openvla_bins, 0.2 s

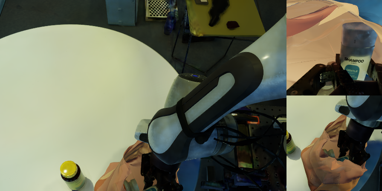R 23 259 767, -25 87 42, 55 48 -68, 45. Camera 815, 0 -54 -84

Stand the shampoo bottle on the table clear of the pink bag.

131 116 122 141 136 111 15
